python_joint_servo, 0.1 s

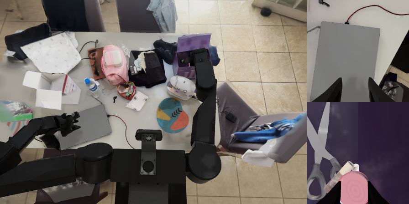R joints -77 11 104 -11 4 56 -20, 665 -272 80, 29 9 -95, 94 15 30, 35. L joints 33 -112 -64 119 60 -39 -19, 195 396 211, 21 -38 -90, -87 -49 1, 34. Camera 2 -17 1172, 32 0 -95, 2 -100 0
right.servo_j([-1.352, 0.188, 1.813, -0.184, 0.063, 0.979, -0.351])
right.gripper.move(0.035)
left.servo_j([0.571, -1.952, -1.122, 2.077, 1.051, -0.684, -0.323])
left.gripper.move(0.034)

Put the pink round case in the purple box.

right.servo_j([-1.320, 0.154, 1.822, -0.126, 0.068, 0.974, -0.378])
right.gripper.move(0.048)
